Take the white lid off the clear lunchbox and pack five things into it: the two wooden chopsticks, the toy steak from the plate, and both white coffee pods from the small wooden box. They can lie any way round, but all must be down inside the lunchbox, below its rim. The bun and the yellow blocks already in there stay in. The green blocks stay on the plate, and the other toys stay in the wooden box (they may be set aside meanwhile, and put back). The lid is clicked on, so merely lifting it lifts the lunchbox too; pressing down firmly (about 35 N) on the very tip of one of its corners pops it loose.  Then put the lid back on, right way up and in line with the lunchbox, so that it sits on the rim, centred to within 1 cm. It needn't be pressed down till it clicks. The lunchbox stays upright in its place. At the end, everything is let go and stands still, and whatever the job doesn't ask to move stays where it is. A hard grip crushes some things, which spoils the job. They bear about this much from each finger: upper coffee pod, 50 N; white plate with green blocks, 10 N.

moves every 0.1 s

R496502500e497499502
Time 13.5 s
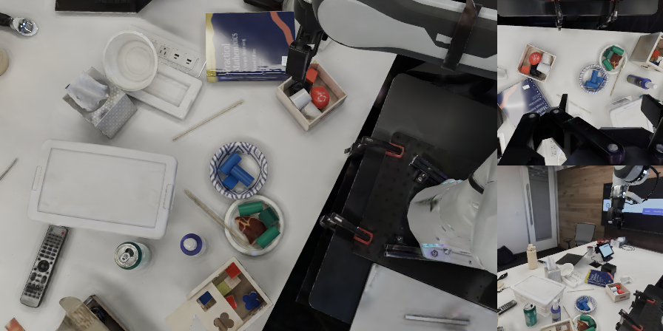C578 R525689330502598479456482412088e621607275

R484508498499501501500e489498507
R466517496497503501500e475497515
R445529493495506501500e458496523
R426543490493509501500e439497530
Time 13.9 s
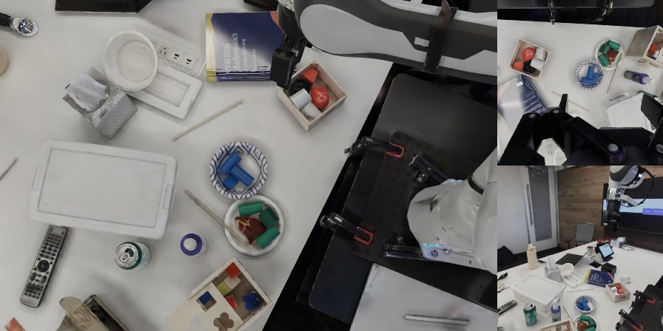C578 R517693328500597477455479413088e615607277

R411557489493511500500e420501532
R402570486494514498500e405508529
R399583484496516497500e393517522
R399594481499517496500e387527513
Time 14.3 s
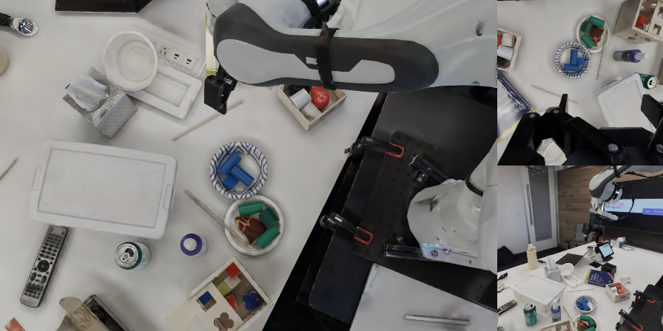C578 R491713321496596472445474421088e593608284

R427570488500513496500e416524507
R432574488503513495500e415532495
R434578488506515496500e417539485
R433589486508517498500e415549476
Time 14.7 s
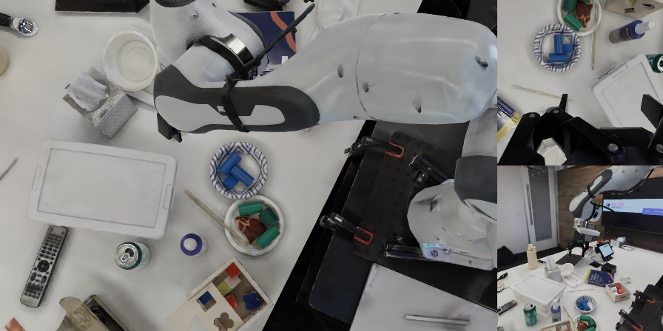C578 R472737315497597474434478428088e568617283

R437599485511516497500e415557467
R445599486513515497500e421563461
R454590491515513498500e433563459
R462575496514510500500e448558461
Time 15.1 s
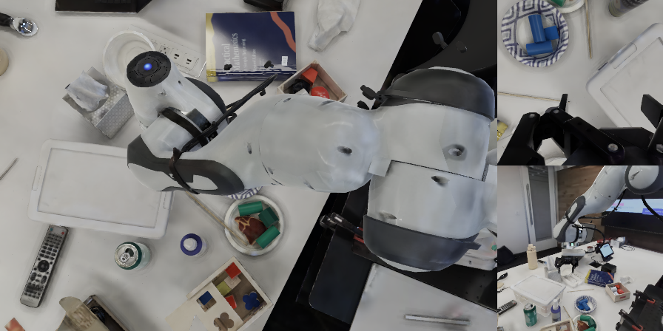C578 R458765308496599486424488436088e548632273

R471556500512508501500e463548467
R479535503508506501500e476534477
R485517506505504501500e487520488
R490505506502503502500
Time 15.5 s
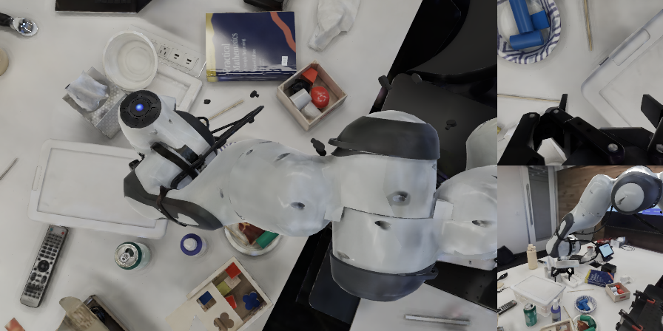C578 R453777307496600495422494438088e540642265

R493498506501503502500
R496497505
R497498503
R497499501
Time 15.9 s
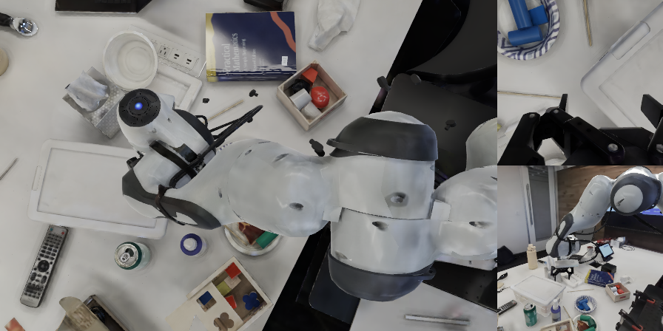C578 R452777308495600496421494439088e539643265

R498499500
hold
hold
hold
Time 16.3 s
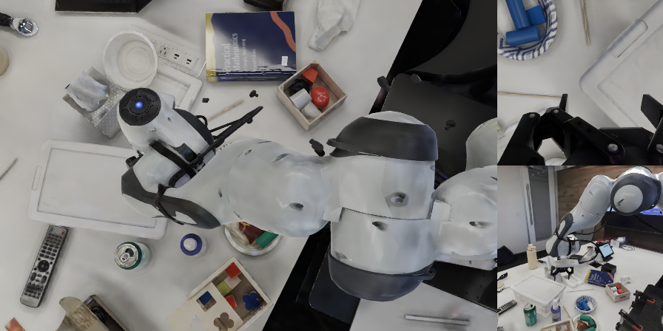C578 R451777308494600496420493440088e539643265

hold
R502508501500499500460
R503515501500499500460
R505520502500499500460
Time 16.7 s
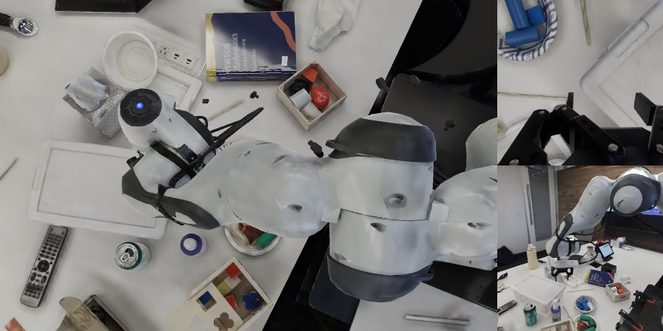C578 R452778308494600496420493441070e539643265

R505522502500499500460
R504520501499498500465
R502514500499497500475
R500508499499497500486
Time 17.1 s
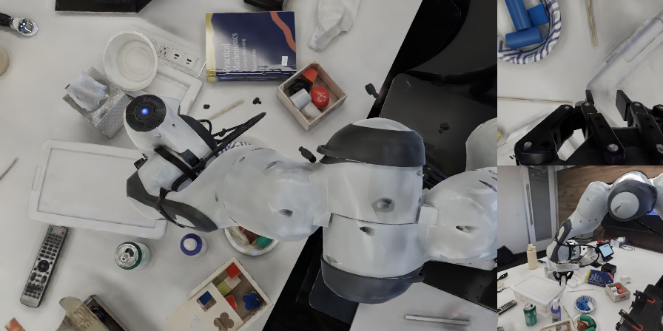C578 R454783309495600497419495441031e537646264

R499503499498497501500
R498501499498498501500
R498504499498498501500
R498507499498498501500
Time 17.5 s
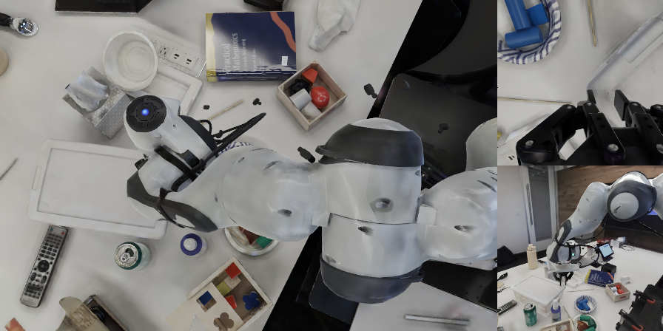C578 R453784309495600497420494441030e537646265

R499508499
R499510500
R498511500
R498511500
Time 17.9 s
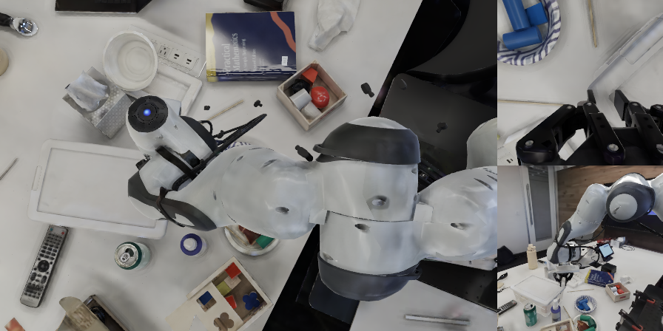C578 R453785309495600497420494441030e536647265

R498509500
R499509500
R500509500
R500509500
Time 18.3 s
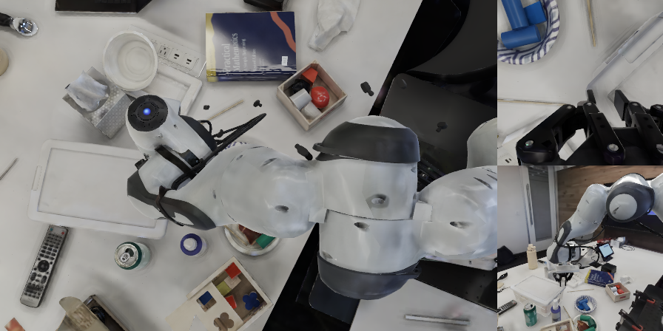C578 R453785309494600496420493440030e536647266

R500509500
R501509499
R501509499
R501509499
R503512499
R505516498
R507519498500499499500
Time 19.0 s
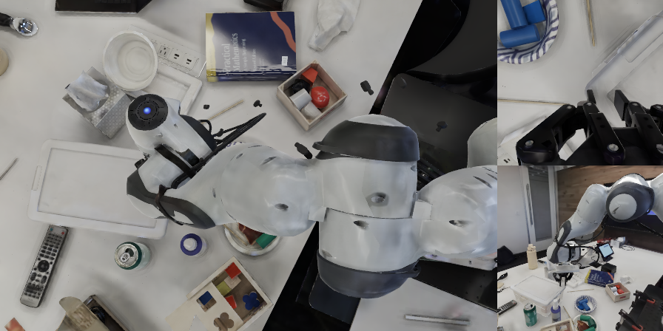C578 R453785309494600496420493440030e536647266

R510522498
R512525497500499497500
R514528497500499497500
R516532496500499497500
R518535496500499496500
R520538496500499496500
R522541495500499495500
R524545495500499495500
R526548494500499495500
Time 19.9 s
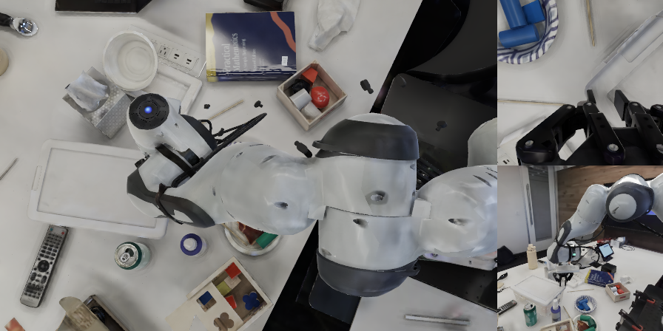C578 R453786309494600495420492440030e536647266

R528551494500499494500
R530554494501499494500
R500500500500500500500
R500500500
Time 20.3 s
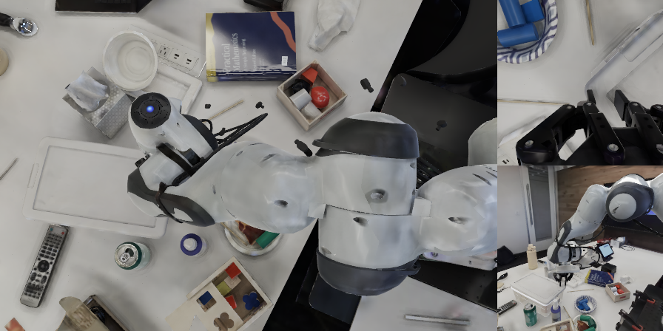C578 R452786309493600495420491440030e536647267

R502503499
R502503499
R504491500498499501540
R505479501497499503540
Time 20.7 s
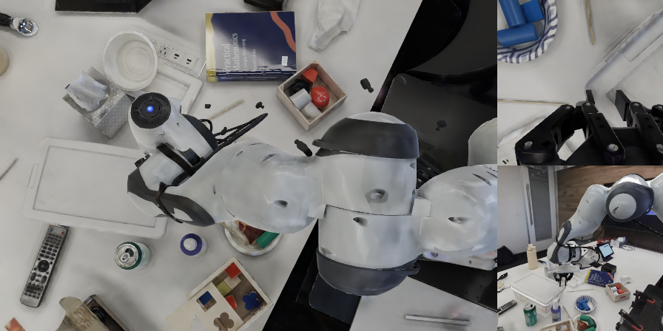C578 R452786309492600495420491440037e536647268

R509477505492498508540
R515476508487497513533
R522480509483496517523
R526482510482495519514
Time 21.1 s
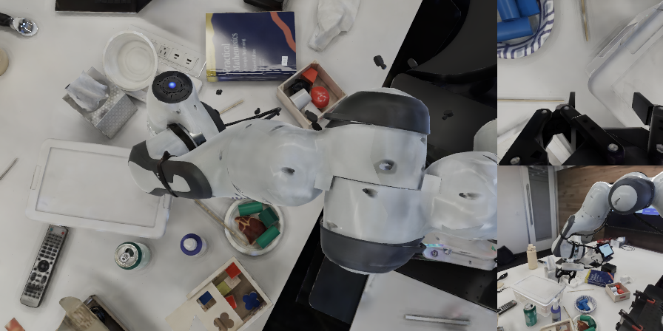C578 R453783313480597484423475441073e538643275

R526482508482495520500
R524482505483495520500
R520483501484495520500
R518484497483494521500
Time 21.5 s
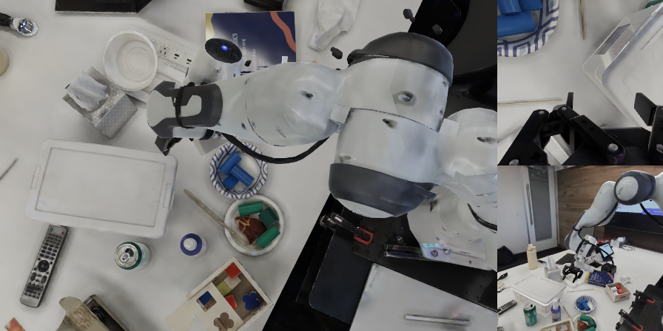C578 R458783318463587468432451445075e543639290

R514486494483494521500
R512487494483495522500
R510489494483495522500
R508492494483496522500
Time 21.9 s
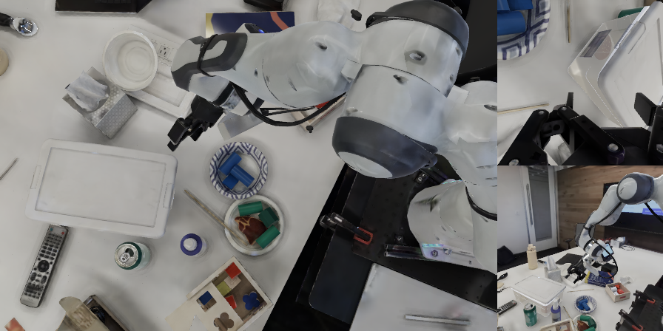C578 R461781318447571453447430453075e546640301

R506496494483496522500
R505499494484496523500
R502501494484497523500
R499502495484498523500
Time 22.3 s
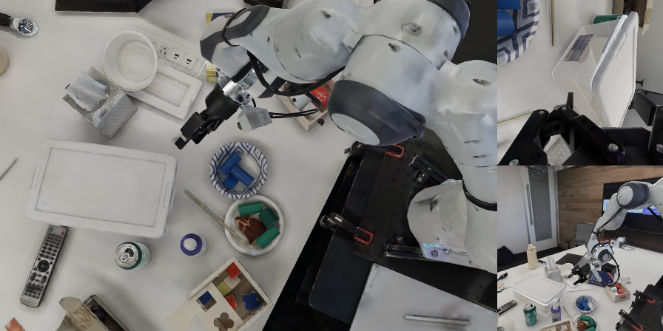C578 R463781317435550442465413464075e547646312

R496503496484498523500
R495504496484498523500
R495504497486498521500
R495504497487499519500
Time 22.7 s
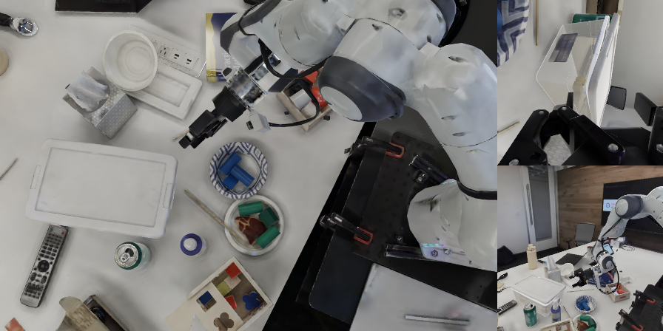C578 R463783317428527436484404477075e548657322

R495501498491499514500
R496499497494499509500
R497496497496498505500
R497493497498498503500
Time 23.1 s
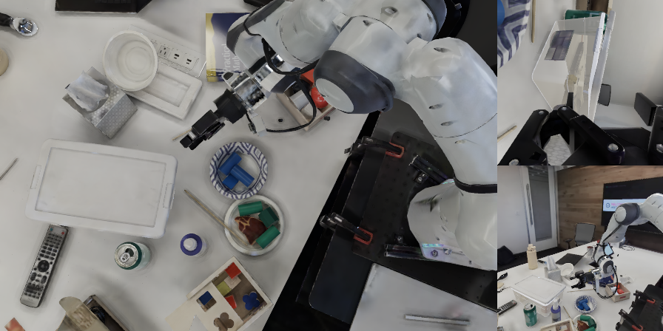C578 R462785317426517435492402482075e548664326

R499492496498498502500
R501493496
R502495496
R503497497
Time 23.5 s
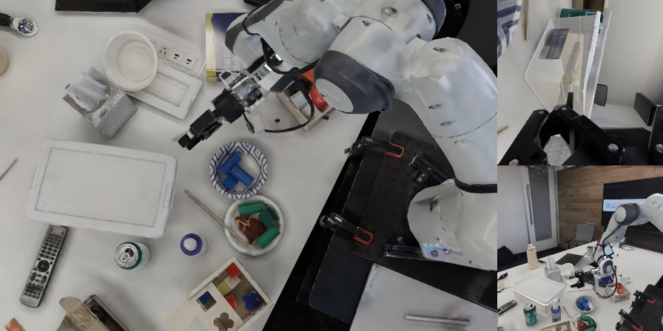C578 R461783317426515435495402484075e548664326

R503499498
R504500498
R504500498
R504501498
R500501495
R495501492
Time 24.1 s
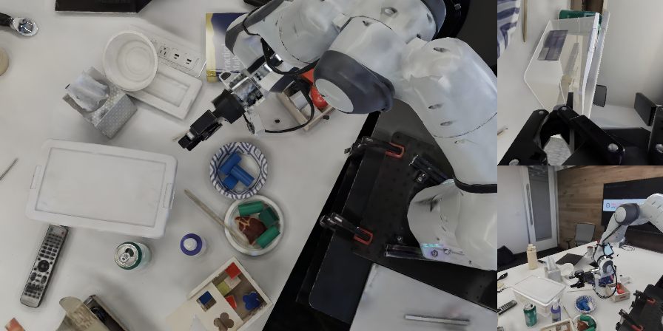C578 R461783316426515434495401484075e548664326

R494500492
R491500490
R489501490
R488501491
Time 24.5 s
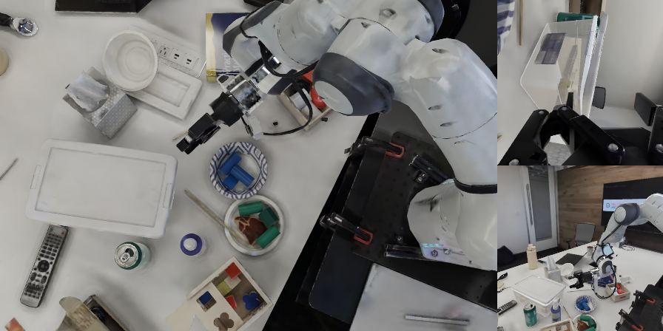C578 R460782313427514433495401485075e547664325

R489502494
R488503495
R487503496
R486503496501502498500
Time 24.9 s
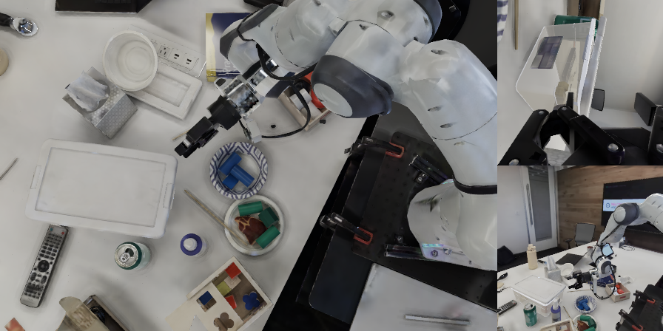C578 R459782311428513432496401485075e546664325

R485504497501503498500
R486504499501503498500
R487505501501503498500
R488505503502503498500
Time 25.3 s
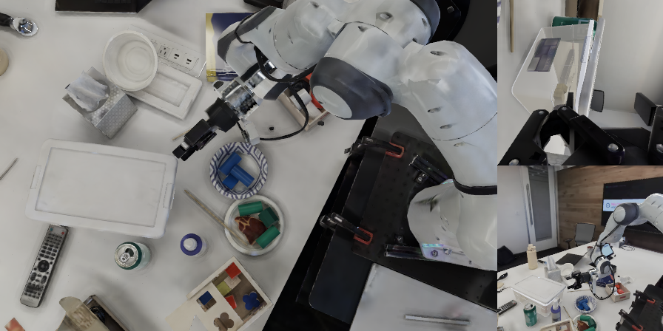C578 R458782310428513431496401486075e546664324

R489505504502503498500
R489506504502503498500
R489506503502503498500
R491505502501503498500
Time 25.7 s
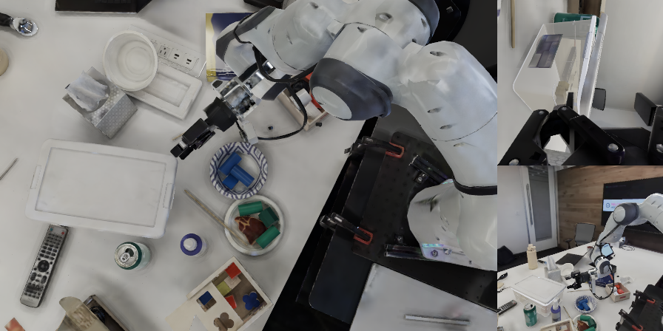C578 R456782310427514433495401485075e546664324

R494503501
R497502500
hold
hold
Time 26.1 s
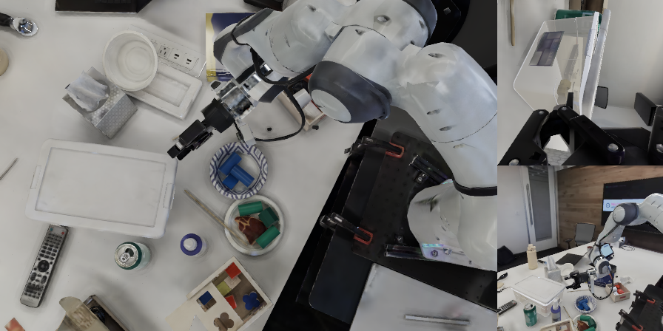C578 R455783310427515434493401484075e545664323

hold
hold
R501500501500500501460
R501500501500500501460
R501499501500500501460
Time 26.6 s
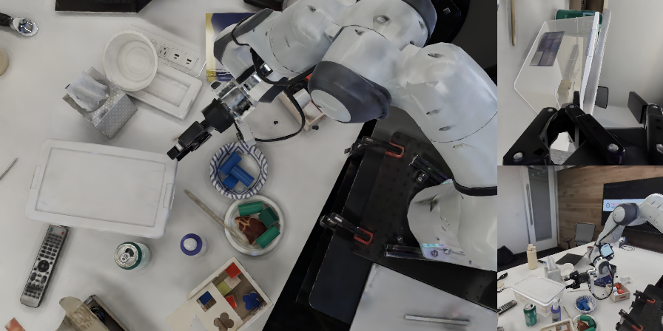C578 R455783310427516434493401484057e545664323

R501499501500500501460
R501499501500500501460
R501499501500500501460
R500499500500500501468
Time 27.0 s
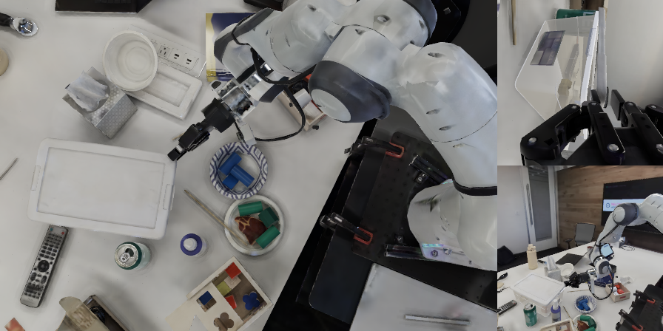C578 R455783311426516434493401484017e545664323

R500499500500500501479
R500499499500499501487
R500499499500499501487
R500499499500499501487
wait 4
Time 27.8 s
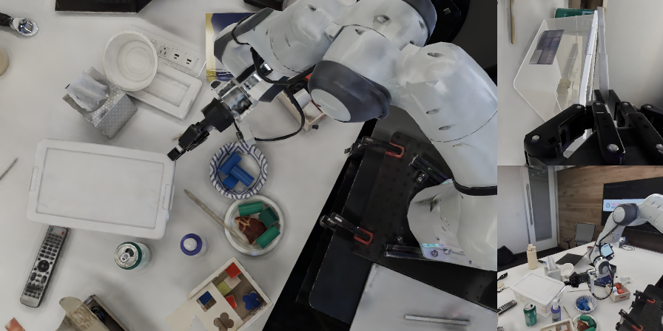C578 R455783311426515434494401485013e545665323

R501494500495500501490
R501489500491500502490
R502485501487500503490
R501482502484500503490
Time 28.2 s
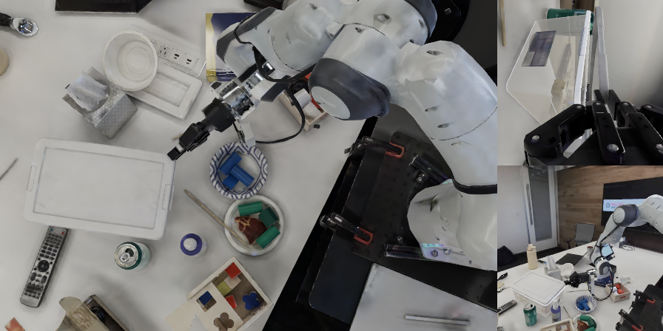C578 R455781311426508433497400491013e546666325

R500486503487499502490
R500490502491499501490
R500494500495498500490
R500495498496498499490
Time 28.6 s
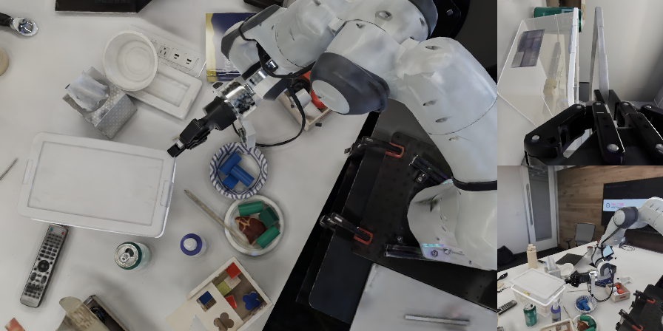C578 R455779312425502434500400498013e547669327

R500495497497498498490
R500495497497498498490
R501495498498498499490
R501496499
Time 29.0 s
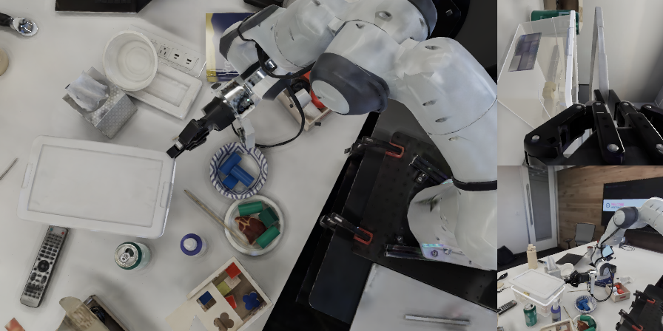C578 R455778311426501433499400500013e547669327

R501497500
R501498501
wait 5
R488499503
R476499507
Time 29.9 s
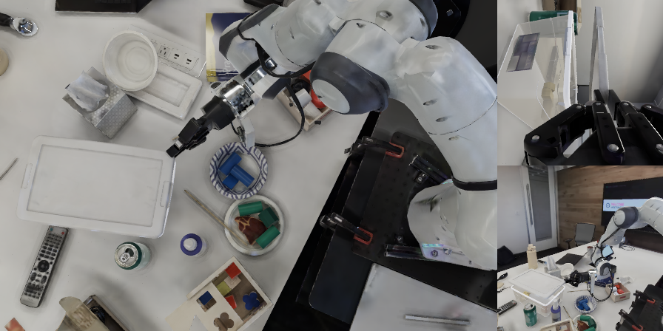C578 R454777311426501432499400501013e547669327

R462499511500499499490
R453503514500498499490
R451510514
R449515513502497498490
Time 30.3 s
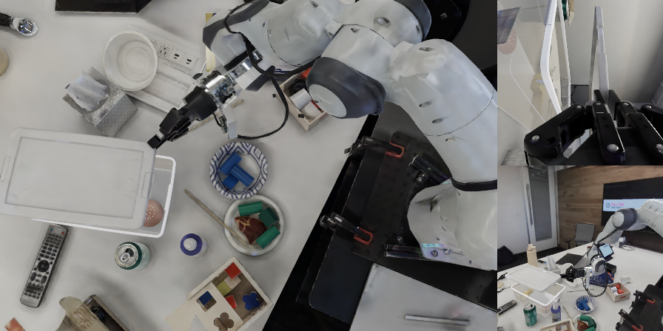C578 R443773316427499431499400502013e545672326

R450518511502497498490
R453519511502498499490
R465519507
R469518506
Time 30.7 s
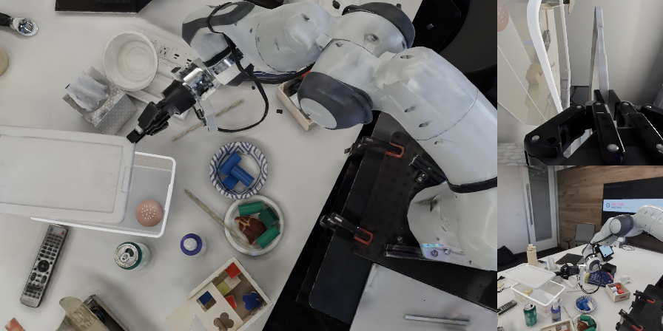C578 R432773319429499430499400501013e542680325

R473518506501499498490
R474516506
R478515504
R484515501
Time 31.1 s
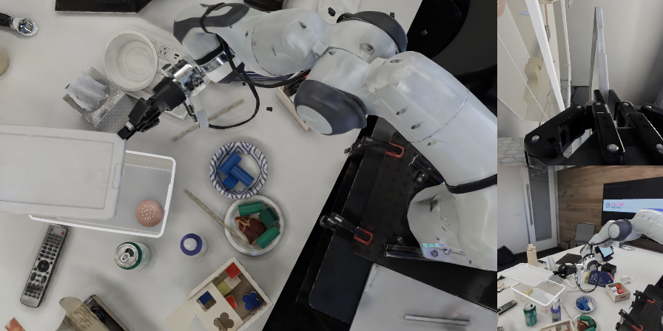C578 R427774321430499429499400502013e542685324

R489515498
R492519497505500498490
R493522496508500497490
R494521496510500497490
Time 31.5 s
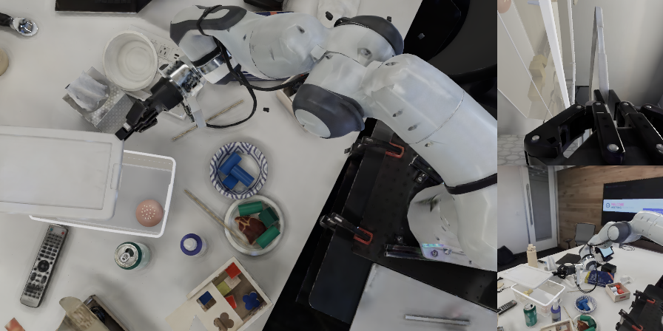C578 R425777321430502429497400499013e541687323

R496517496509500498490
R498516497510500499490
R500516498512500499490
R500517498513500498490
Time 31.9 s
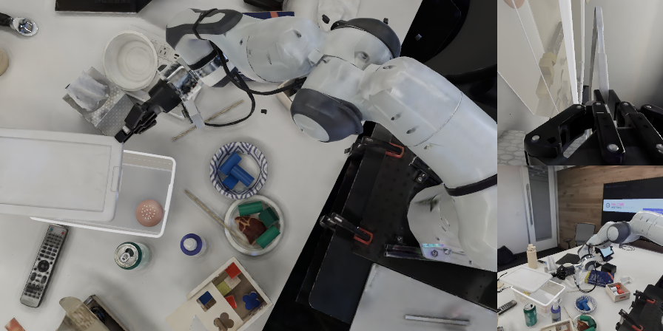C578 R424780320429508430496400492013e540687322

R501513498511500498490
R501508497508499499490
R502504497506499499490
R502503498505500499540
